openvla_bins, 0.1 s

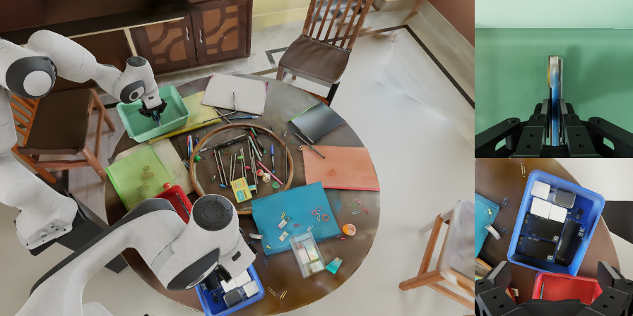R -42 260 782, 0 51 86, -73 59 -36, 85. L -378 -193 1375, -2 51 86, -88 39 -25, 9. Camera 1122, 0 -51 -86

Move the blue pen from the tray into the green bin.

128 128 128 128 128 128 255 128 128 128 128 128 128 0
